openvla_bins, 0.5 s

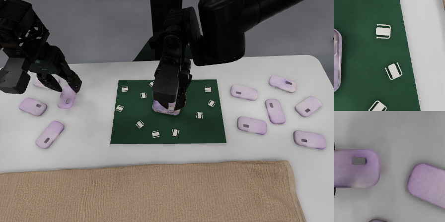R -311 -66 628, 1 47 88, -100 -7 5, 46. L 14 -15 601, -2 59 81, -98 -18 10, 19. Camera 559, -1 -47 -88

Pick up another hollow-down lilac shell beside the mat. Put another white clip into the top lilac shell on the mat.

128 128 128 128 128 128 105 128 129 130 128 128 128 42
